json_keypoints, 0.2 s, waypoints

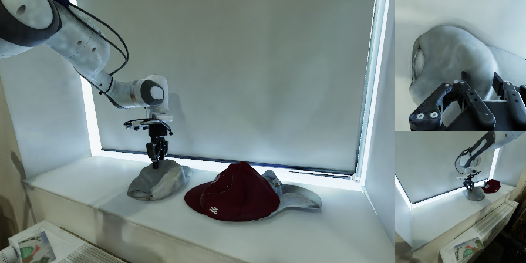R 708 -77 56, -19 0 -98, 98 -1 -19, 45. Camera 57 -441 339, 94 28 -21, 28 -96 -5
{"arm": {"points": [730.8, -76.5, 174.0, 676.1, -76.6, 62.4, 739.6, -77.3, 50.1]}}

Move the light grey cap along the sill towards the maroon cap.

{"arm": {"points": [729.6, -76.6, 173.7, 655.2, -76.4, 65.9, 758.0, -77.6, 45.9]}}
